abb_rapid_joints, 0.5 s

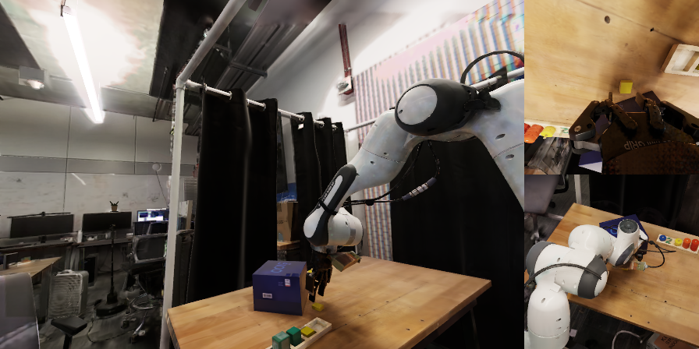R joints 1 14 1 -128 10 156 -28, 602 28 38, 22 9 -97, -36 93 0, 52. Camera -59 514 366, 90 -41 14, -41 -91 -5
MoveAbsJ [0.8,14.4,1.0,-128.3,9.6,156.0,-28.3], vmax, fine, tool0;
g_MoveTo 52.3;

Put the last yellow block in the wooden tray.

MoveAbsJ [1.8,16.0,0.9,-130.0,9.2,159.7,-26.6], vmax, fine, tool0;
g_MoveTo 52.4;
